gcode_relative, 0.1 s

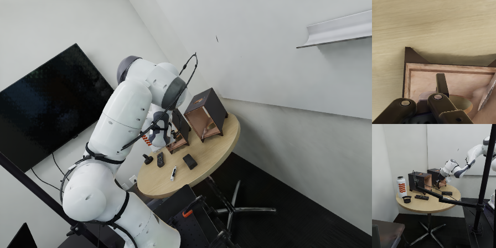R 598 -217 111, 55 -12 -83, 27 96 4, 46. Camera -583 -255 579, 94 -8 -34, -26 -80 -54

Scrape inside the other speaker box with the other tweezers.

G91 G1 X-8.8 Y-6.4 Z5.6 A0.0 B-0.1 C0.0 S73.7
